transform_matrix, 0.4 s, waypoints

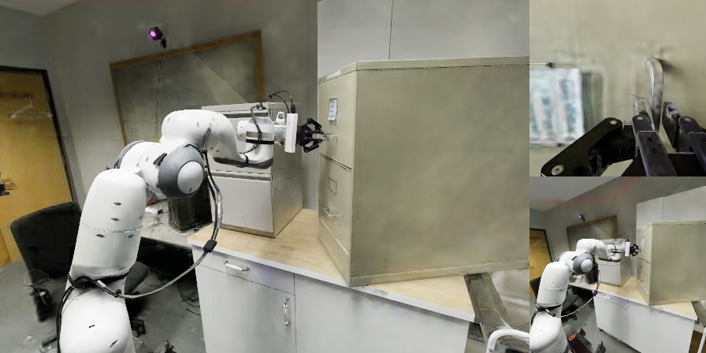R 798 -206 534, 62 -78 -12, -7 10 -99, 20. Camera -173 -551 640, 81 54 -24, 54 -84 -5
matrix: -0.783 -0.074 0.618 0.798 -0.622 0.096 -0.777 -0.206 -0.002 -0.993 -0.121 0.534; gripper: 0.020

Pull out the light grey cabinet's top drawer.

matrix: -0.782 -0.079 0.618 0.769 -0.623 0.097 -0.776 -0.165 0.001 -0.992 -0.125 0.539; gripper: 0.077
